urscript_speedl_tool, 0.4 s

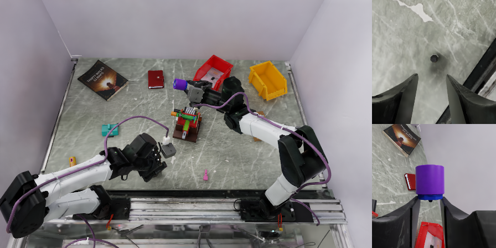R 28 713 596, -89 7 46, 23 -79 57, 32. L -94 903 343, 49 82 29, 49 2 -87, 43. Camera 953, 3 85 52, 100 -3 0

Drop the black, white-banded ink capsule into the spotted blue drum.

speedl(in_tool([0.000, 0.000, 0.000, 0.00, 0.00, 0.00]), a=5) # right
rq_move(255) # right
speedl(in_tool([0.000, 0.000, -0.001, 0.00, 0.00, -0.01]), a=5) # left
rq_move(133) # left
